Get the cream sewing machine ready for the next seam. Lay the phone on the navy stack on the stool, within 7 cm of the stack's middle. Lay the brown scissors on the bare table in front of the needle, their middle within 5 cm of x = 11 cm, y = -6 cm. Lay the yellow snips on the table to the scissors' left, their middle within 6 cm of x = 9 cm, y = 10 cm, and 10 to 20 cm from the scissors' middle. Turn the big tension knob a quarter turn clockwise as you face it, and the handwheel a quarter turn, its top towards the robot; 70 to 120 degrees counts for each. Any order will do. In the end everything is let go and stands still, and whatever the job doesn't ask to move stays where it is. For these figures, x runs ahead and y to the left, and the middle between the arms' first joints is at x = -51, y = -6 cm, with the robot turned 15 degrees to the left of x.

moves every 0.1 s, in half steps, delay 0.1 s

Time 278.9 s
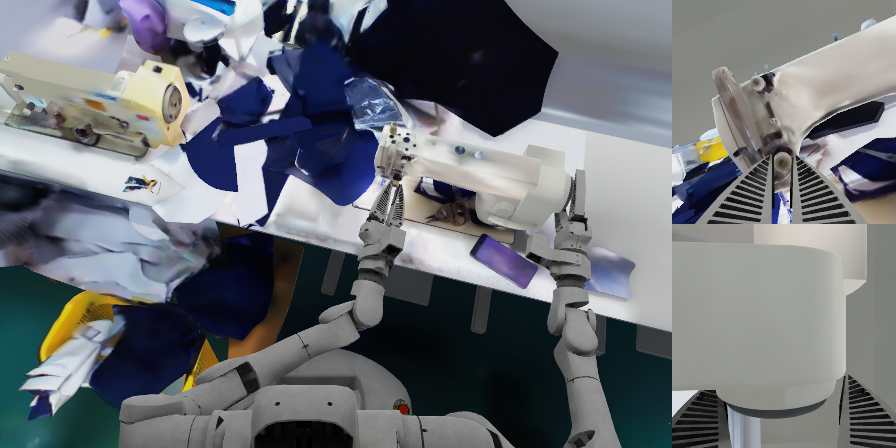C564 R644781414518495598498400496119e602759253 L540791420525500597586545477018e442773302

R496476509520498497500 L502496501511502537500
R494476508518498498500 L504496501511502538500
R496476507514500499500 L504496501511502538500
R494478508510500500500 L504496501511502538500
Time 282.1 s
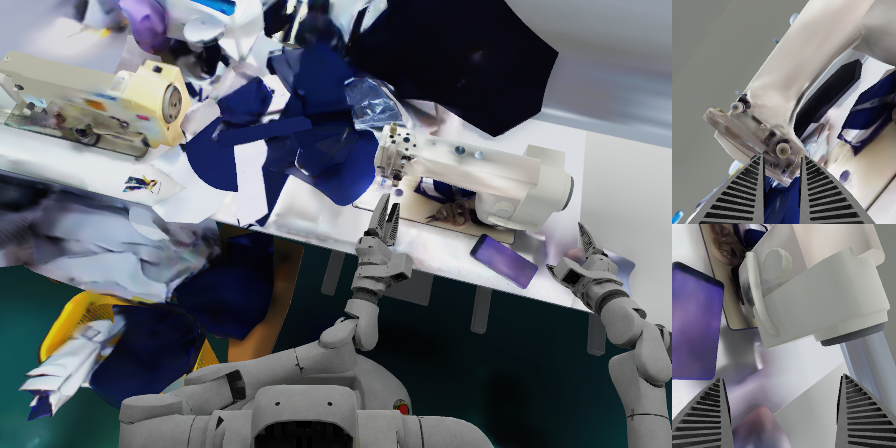C564 R638795377499567574547435560114e611735233 L538790408526500596558580484037e437774300

R470528485468502520495
R463526492468500522500
R461524499468500522500
R456522506468500520500
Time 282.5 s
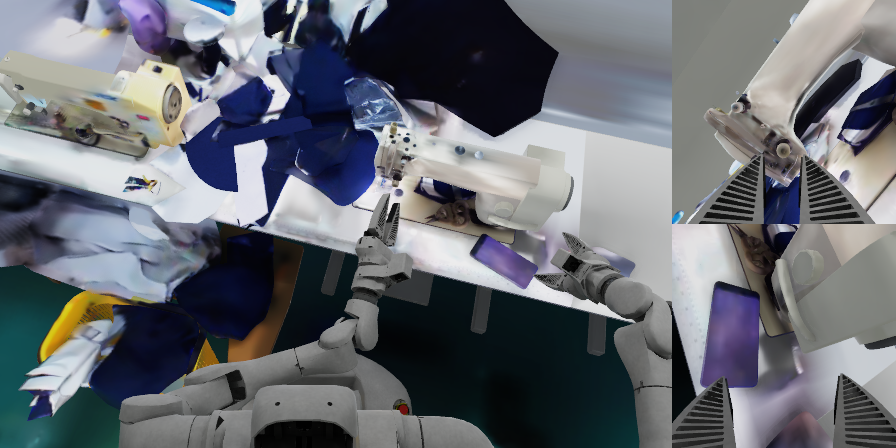C564 R630800374488581557555458572109e615730243 L538790408526500596558580484037e437774300

R454524507468502520500
R475510508482502510500
R479508507484500510500
R473516500481502515500
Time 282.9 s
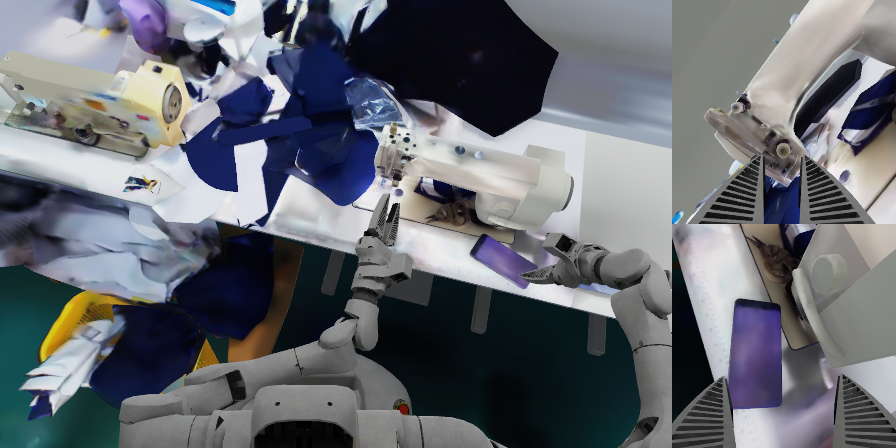C564 R623804374479588542558476578109e618725256 L538790408526500596558580484037e437774300

R475512506480500513500
R487504507489500507500
R489502507491500504495e499506531
R484506502489500507495e499524529
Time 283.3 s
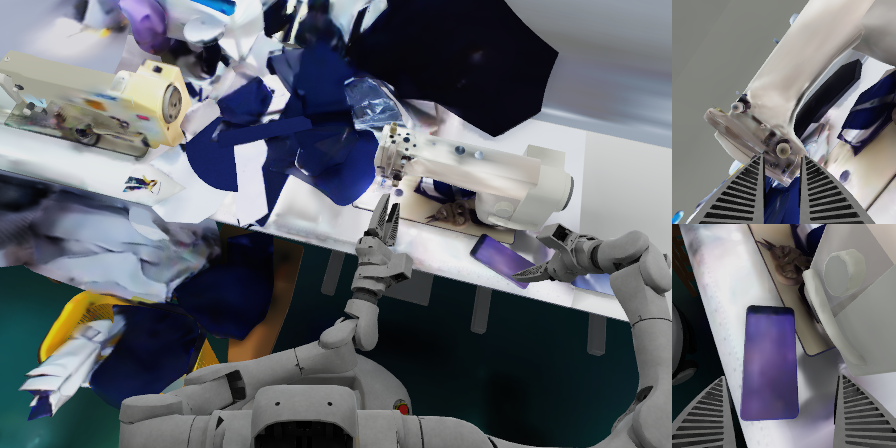C564 R619809372473591531559490580107e618723265 L538790408526500596558580484037e437774300

R489480525496502507500
R493466539501502506500
R495470532501502506500
R495480522499502504500
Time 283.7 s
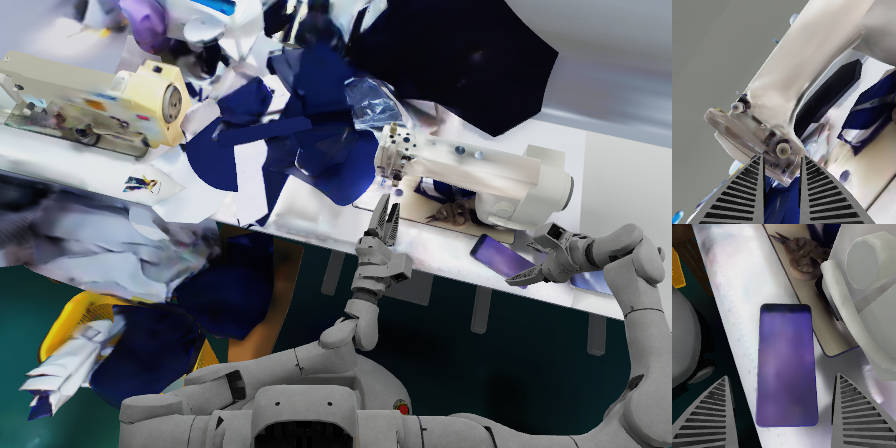C564 R616810373469592526558497581104e618726270 L538790408526500596558580484037e437774300

R496484517499504504500
R494486518499502504500
R496494509
R500482516e494520510
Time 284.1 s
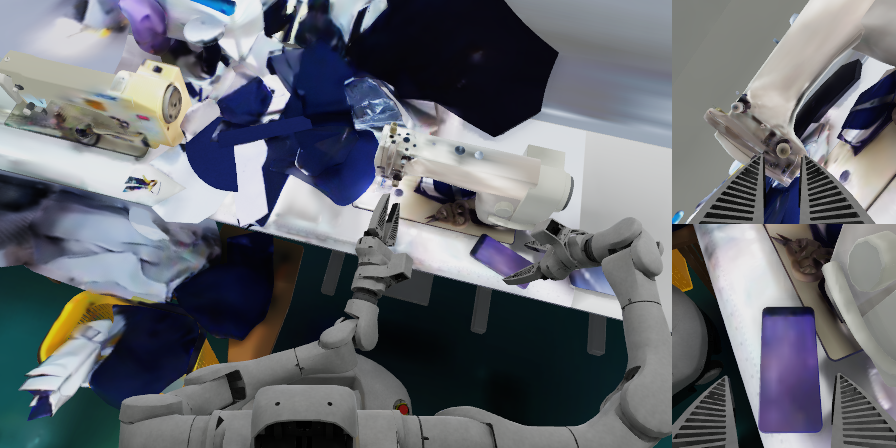C564 R615809375467591524559500581104e617727273 L538790408526500596558580484037e437774300

R501492506e495520505
R494502499
R498502500
hold
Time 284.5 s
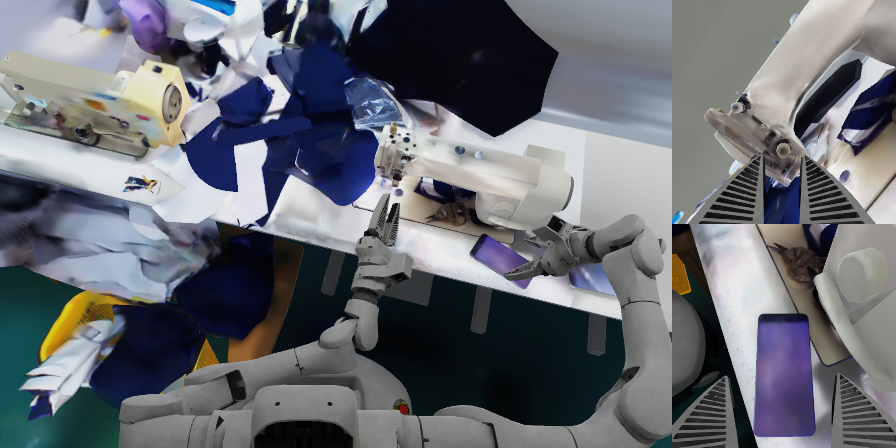C564 R615808375467591525559500581104e617729273 L538790408526500596558580484037e437774300

hold
hold
hold
hold
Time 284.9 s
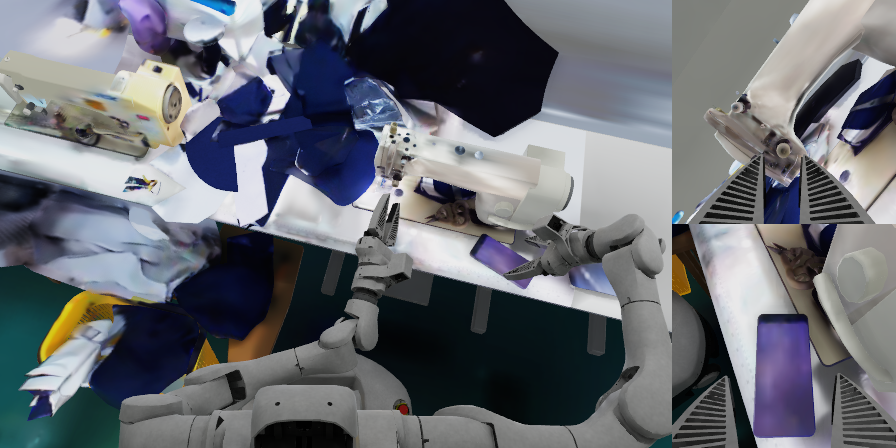C564 R615808376467591525559500580104e617730274 L538790408526500596558580484037e437774300

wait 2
R500512500498502500500
R499522502
R498522509
R498522511
R498524511500502500500e488532511
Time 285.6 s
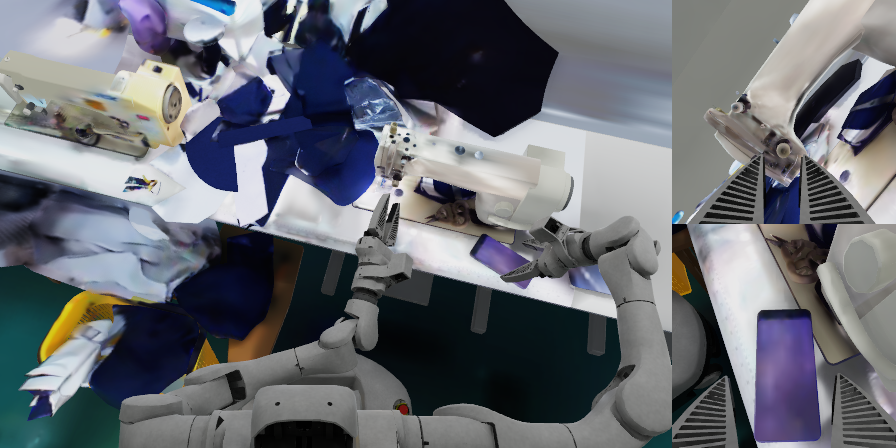C564 R614813376467591524560501580104e616733275 L538790408526500596558580484037e437774300

R496524511e489532513
R490520509
R493516506
R497514505
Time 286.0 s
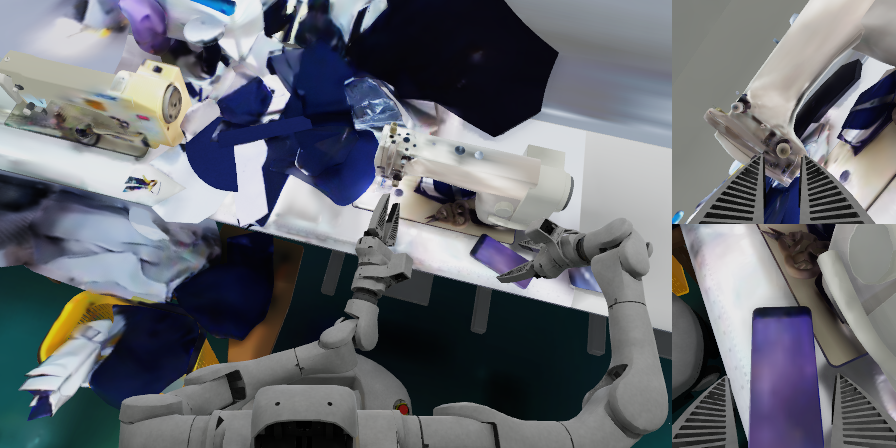C564 R613817377467591524561502579104e614737276 L538790408526500596558580484037e437774300

R497510507
R499508504
R499506504
R500508502
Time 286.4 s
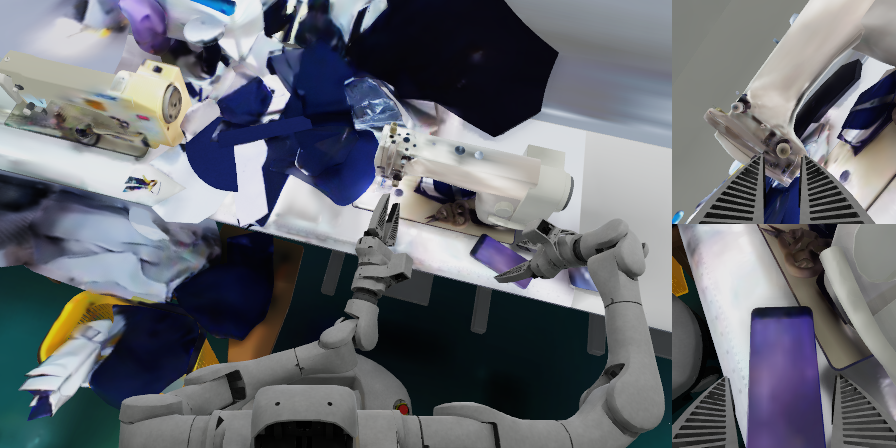C564 R613819378466591524561502579104e614738277 L538790408526500596558580484037e437774300

R500506502
R500504502
R502504501
R502504501500500498495
R502502501500500498495
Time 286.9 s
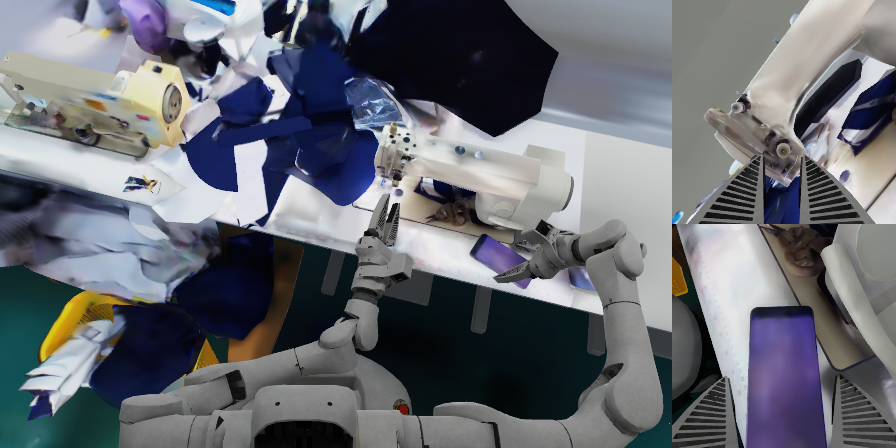C564 R613820378467591524561502579102e614738277 L538790408526500596558580484037e437774300

R500500502500500500491
R500502500500500500491
R500502500500500500491
R500500500500500500491
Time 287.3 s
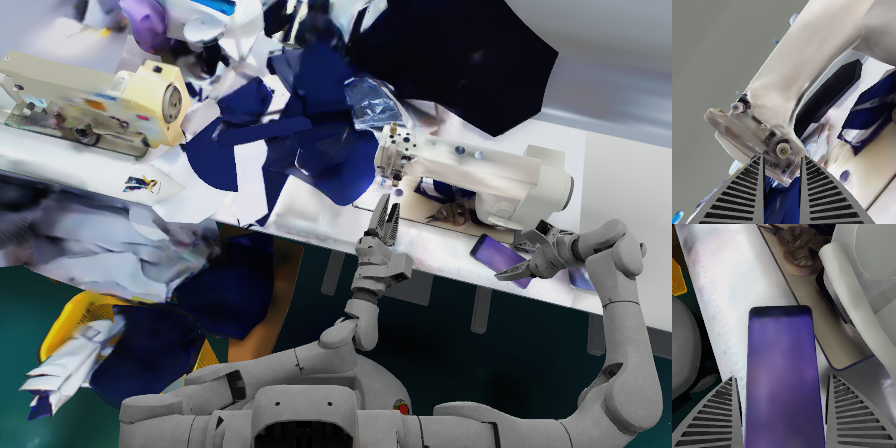C564 R613820378467591524561502579088e614738277 L538790408526500596558580484037e437774300

R500500500500500500491
R500500500500500500491
R500500500500500500491
R500500500500500500491
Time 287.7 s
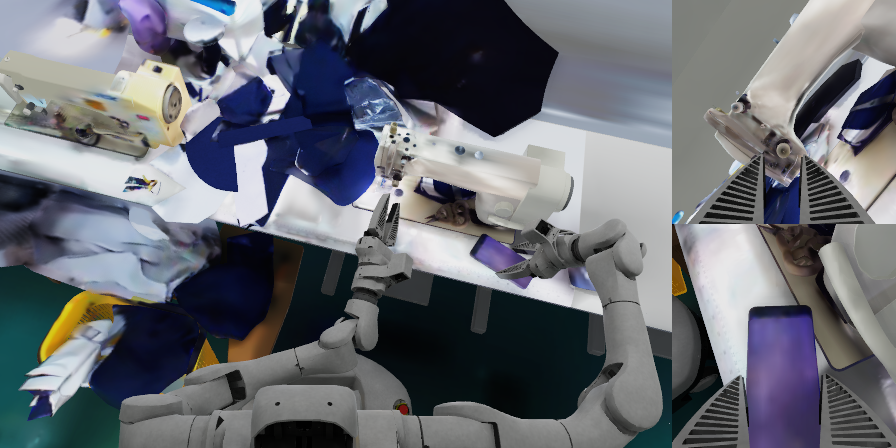C564 R613820378467591524561502579074e614738277 L538790408526500596558580484037e437774300

R500500500500500500491
R500500500500500500495
R500500500500500500495
R495474497500496500495
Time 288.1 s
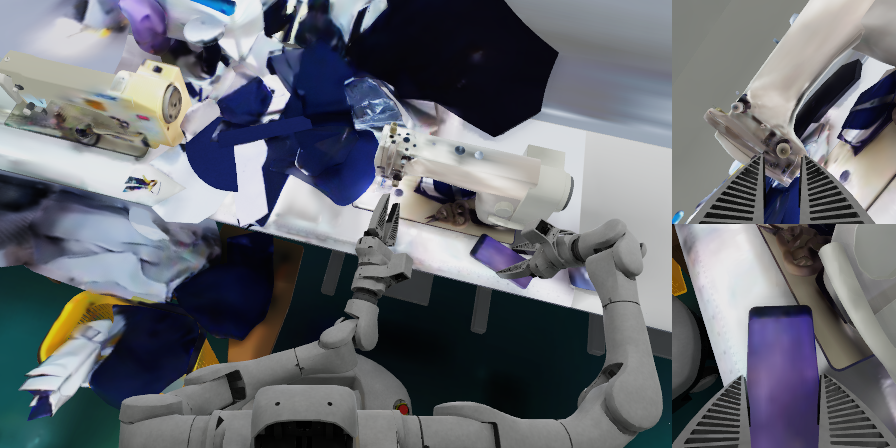C564 R613820378467591524561502579073e614737277 L538790408526500596558580484037e437774300

R490448494500494500506
R462444497502494501500
R442462497500494502500
R445482492499494502500
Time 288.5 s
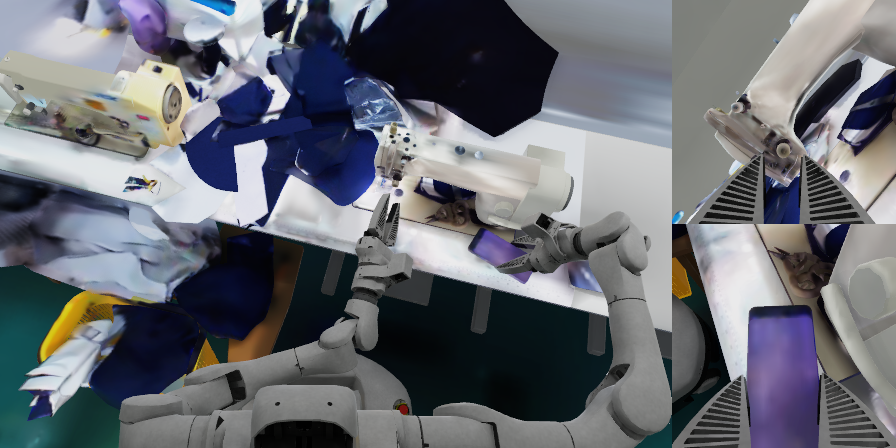C564 R607811378466591523558501582073e615734276 L538790408526500596558580484037e437774300

R440482500499494502500
R433484503500494502500
R430484508502494501500
R456486506e495512505
